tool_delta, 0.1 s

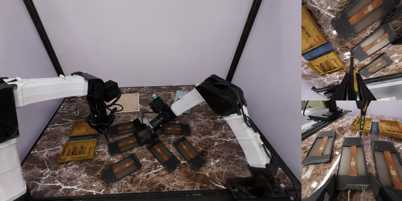R -71 607 455, -79 49 -37, -42 0 91, 73. L -210 516 419, -2 100 -5, 96 0 -29, 15. Camera 622, -1 63 78, 100 1 0

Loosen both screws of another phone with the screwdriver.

R500500500500500500489 L502508510498499446485
